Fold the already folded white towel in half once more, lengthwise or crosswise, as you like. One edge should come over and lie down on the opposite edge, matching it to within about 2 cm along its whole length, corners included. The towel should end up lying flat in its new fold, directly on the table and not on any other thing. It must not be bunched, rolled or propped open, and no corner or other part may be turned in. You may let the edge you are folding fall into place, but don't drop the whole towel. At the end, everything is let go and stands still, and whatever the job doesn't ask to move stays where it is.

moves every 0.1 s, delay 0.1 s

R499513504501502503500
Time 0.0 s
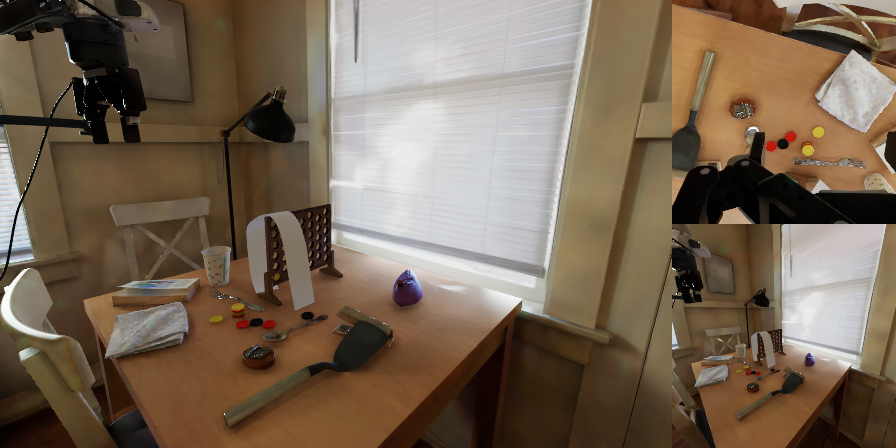C513 R411503387503600501413502548087e354445279

R498525507503503505500
R498538512504505508491
R498546514505506510491
R498548515506507511494
R498537512505506509500
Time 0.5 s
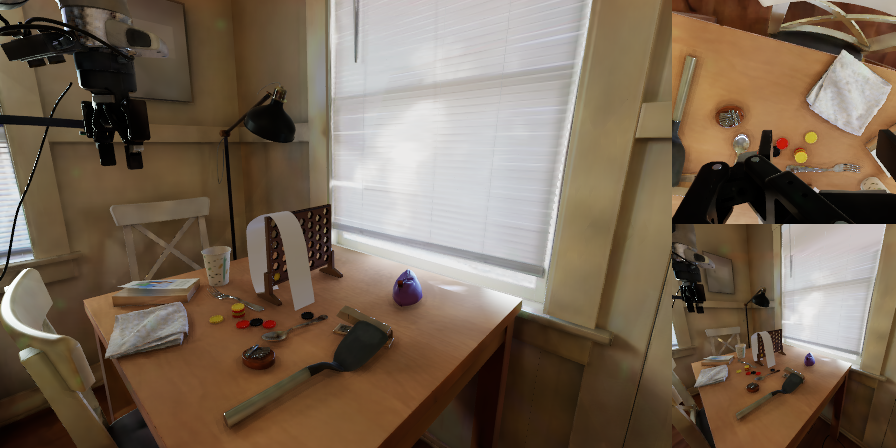C513 R410514389497600504414495551077e356444280

R498536512505506508494
R497537513506506509494
R496541515507507510500
R496534512506505508500
R496535512506504508494
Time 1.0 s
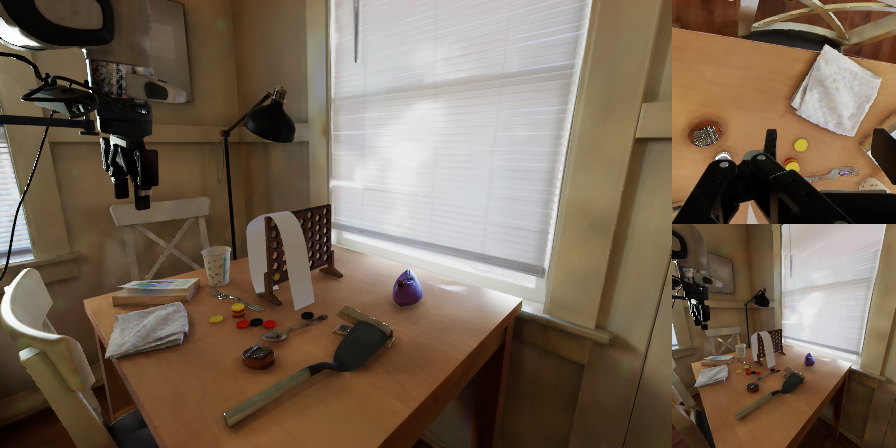C513 R409529393486599509420483557071e359441284

R495537514506504509495
R494542515507505510500
R496535512505504508500
R496537512505503508494
R496538514506504509494
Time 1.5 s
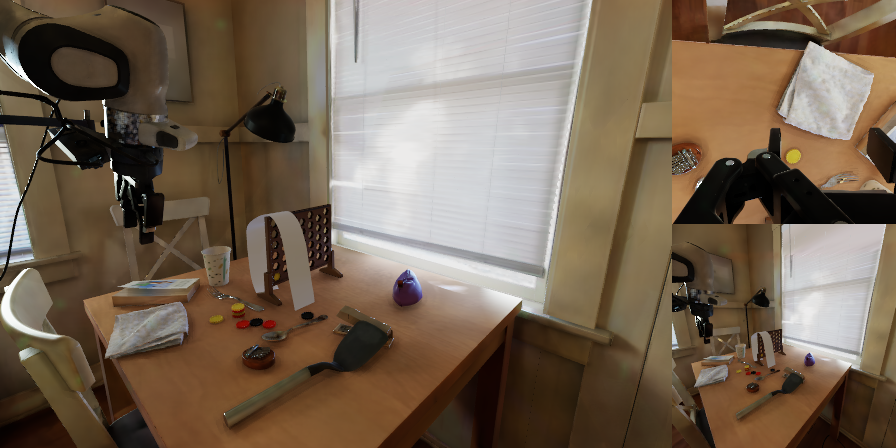C513 R408543396477596515426473562065e364439289

R495542516507504510500
R497535513506503508500
R497537512505504508494
R496539514505504508494
R495543515506505509500
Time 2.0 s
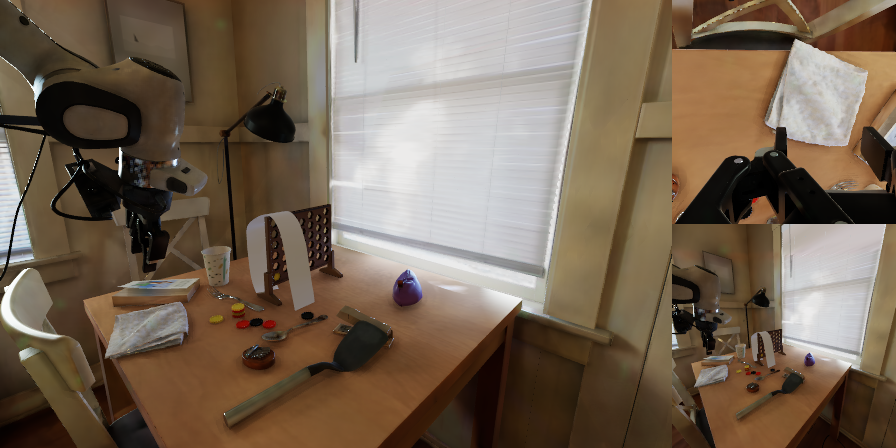C513 R406557400468592522433461564056e372437298

R497536512505504507500
R498538512505504507495
R498540513505504507495
R497544514506505508500
R499537512504504506500
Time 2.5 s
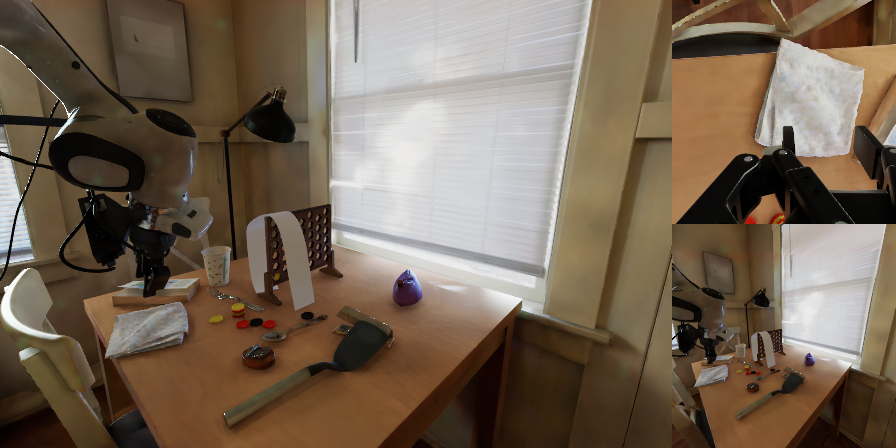C513 R403571403459586530443450565049e381436310

R500539513504504506494
R501537516504504506494
R501536517505504506500
R502534515504503505500
R502528513503502504500
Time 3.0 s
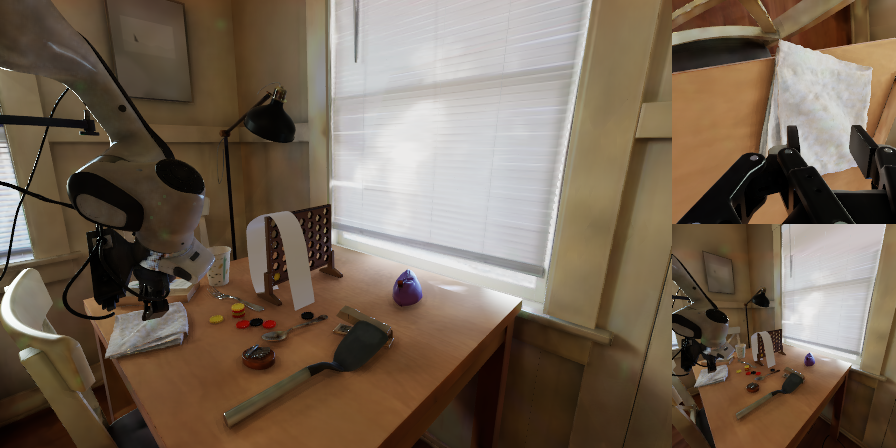C513 R400584406453580536452442566043e388439325

R502522513503502503500
R501517512503502503500
R500513512504502503500
R499510510504501503500
R499509510503501503500
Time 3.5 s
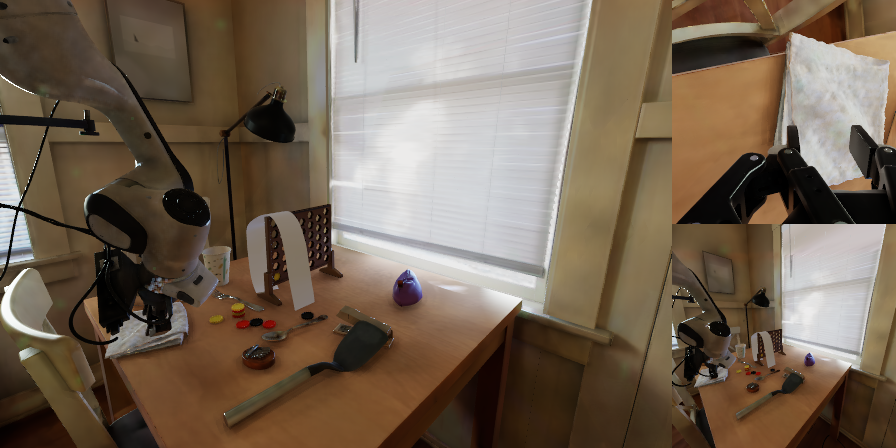C513 R400593407451578539456440566043e392442335

R500508509503501503500
R500508509503501503500
R501507509503501502500
R502504508503501502500
R502501507503500501500
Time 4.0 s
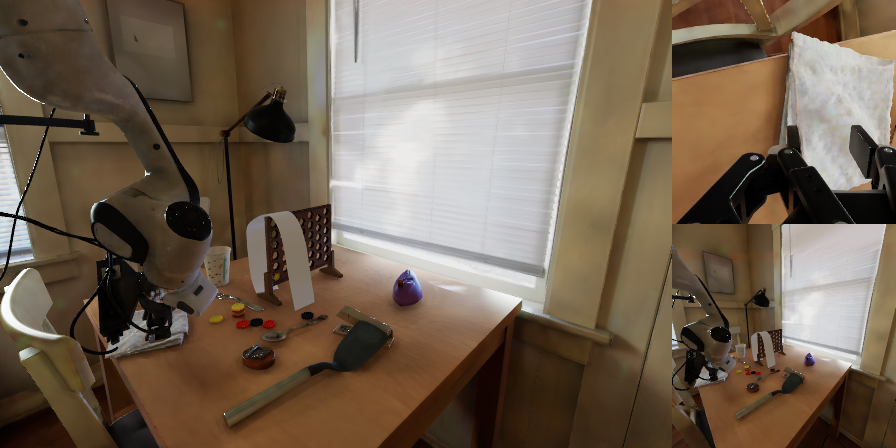C513 R399596408449577540458438566043e394444339

R502499507503500501500
R503498507503500501500
R503498506503501501500
R503498505
R502499502
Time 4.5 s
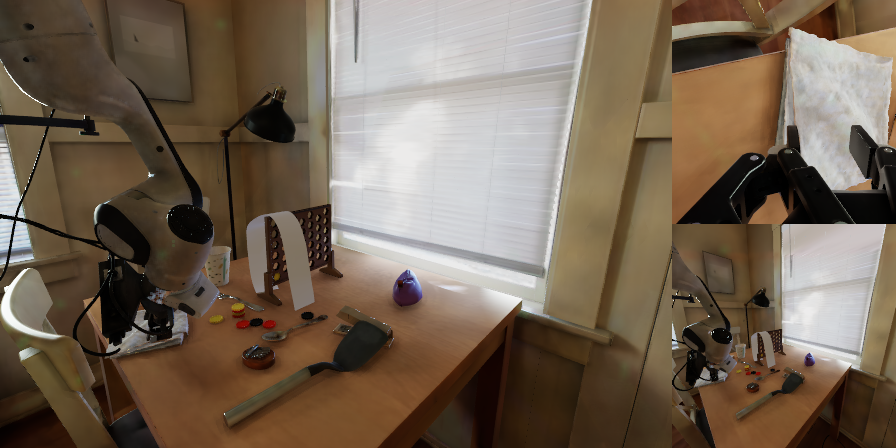C513 R399596410449575541459437565043e395445340

hold
hold
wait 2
R500503501
R499505503
R498507504500499500500
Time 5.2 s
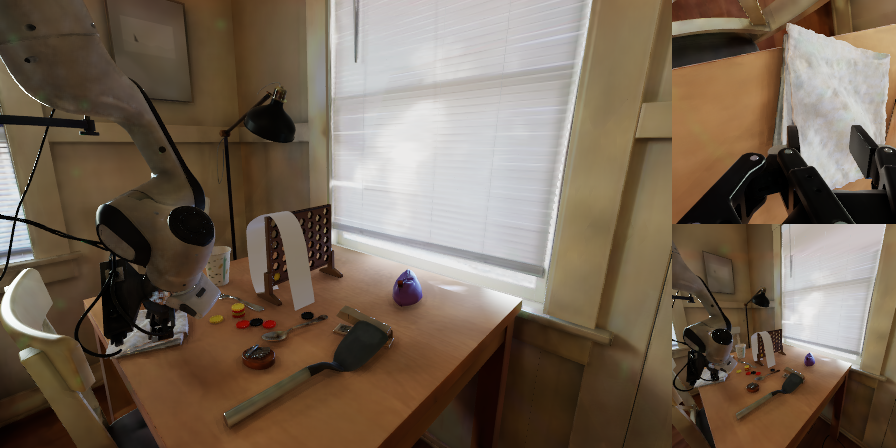C513 R399596410449575542460436565043e395445340

R498509505
R497510505
R496510505
R495510505
R495510505
